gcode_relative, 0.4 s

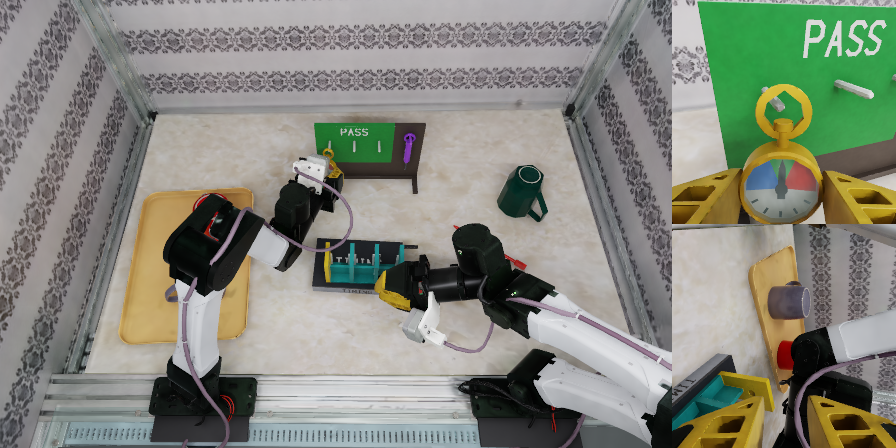R 144 -36 188, 5 93 -36, 14 35 92, 21. L 463 75 113, 93 -34 -13, -33 -94 3, 39. Camera -185 17 963, 51 3 -86, 1 -100 -3

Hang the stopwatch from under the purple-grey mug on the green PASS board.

T1 G91 G1 X0.0 Y0.0 Z0.0 A0.0 B0.0 C0.0 S21.7
T2 G91 G1 X1.0 Y1.6 Z0.5 A0.1 B0.0 C0.1 S27.8
